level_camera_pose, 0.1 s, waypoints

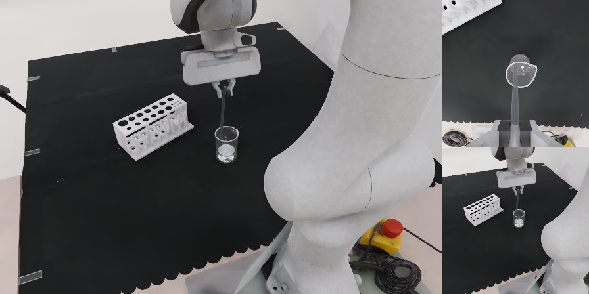R 19 507 710, 12 91 -39, 93 4 37, 7. Camera 742, 1 71 71, 100 -2 0
R505627428512591461593504537007

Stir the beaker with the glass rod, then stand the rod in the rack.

R505626423510590457593506536000
